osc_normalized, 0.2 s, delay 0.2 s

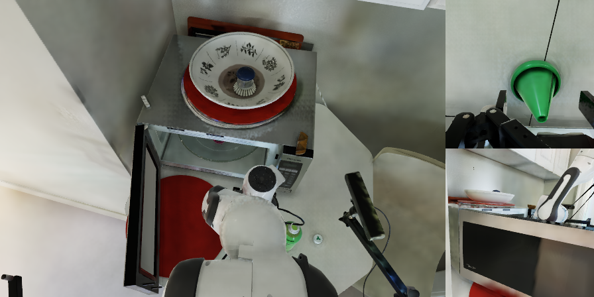R 583 -158 58, 22 -5 -97, 26 96 1, 76. Camera 226 -11 1039, 50 -6 -86, -13 -99 0

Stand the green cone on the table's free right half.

[0.002, 0.000, -0.004, -0.004, 0.001, 0.000, -0.81]
